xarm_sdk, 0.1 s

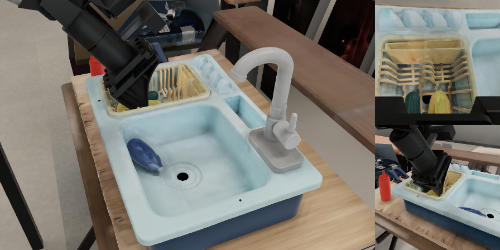R 357 3 56, 60 -17 -78, -10 -99 14, 27. Camera 240 -541 460, 28 72 -63, 93 -37 -1
arm.set_servo_cartesian([357.4, 3.0, 55.6, 170.1, -37.4, 0.1])
arm.set_gripper_position(314)

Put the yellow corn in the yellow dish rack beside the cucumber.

arm.set_servo_cartesian([365.8, -0.1, 59.2, 170.5, -39.1, -1.1])
arm.set_gripper_position(0)
